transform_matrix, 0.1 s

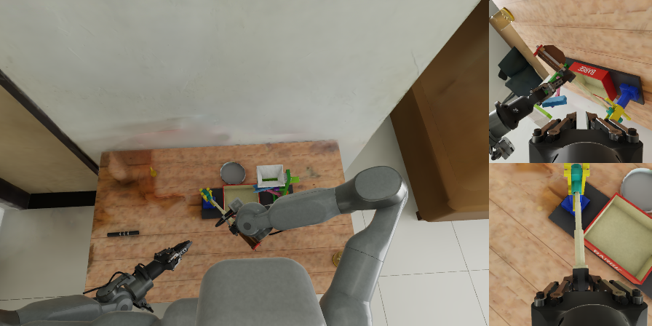R 361 -3 111, 20 18 -96, 66 -75 0, 25. L 281 161 198, 63 -67 -38, 37 70 -62, 16. Camera 48 -18 1272, 44 -2 -90, -4 -100 0
right matrix: 0.721 0.664 0.199 0.361 0.639 -0.748 0.178 -0.003 0.267 -0.001 -0.964 0.111; gripper: 0.025
left matrix: -0.681 0.367 0.634 0.281 -0.250 0.697 -0.672 0.161 -0.689 -0.616 -0.382 0.198; gripper: 0.016

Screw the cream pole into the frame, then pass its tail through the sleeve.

right matrix: 0.717 0.670 0.195 0.364 0.643 -0.743 0.188 0.000 0.270 -0.009 -0.963 0.111; gripper: 0.000
left matrix: -0.681 0.367 0.634 0.281 -0.250 0.697 -0.672 0.161 -0.689 -0.616 -0.383 0.198; gripper: 0.015
